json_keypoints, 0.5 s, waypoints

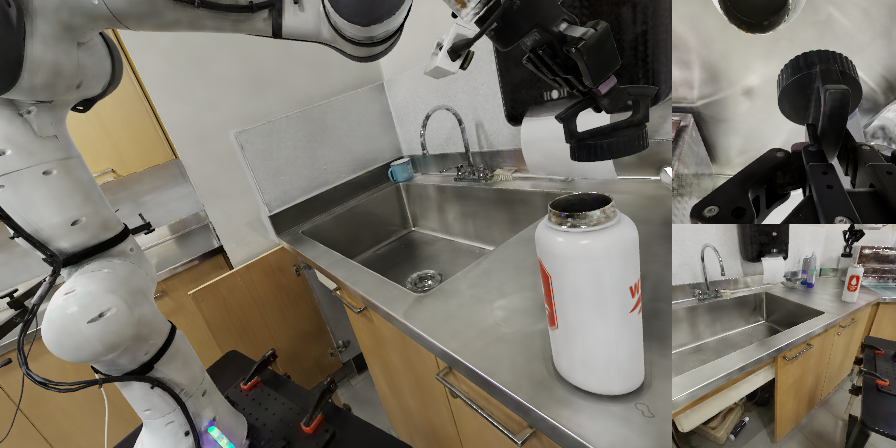R 404 -551 319, 25 -44 -87, 86 51 -1, 17. Camera -67 -581 400, 65 69 -31, 61 -72 -32
{"arm": {"points": [374.8, -498.5, 422.6, 388.4, -560.4, 319.0, 420.3, -541.4, 318.5]}}

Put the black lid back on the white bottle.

{"arm": {"points": [309.5, -485.6, 423.8, 340.2, -538.5, 320.1, 355.8, -525.6, 320.1]}}
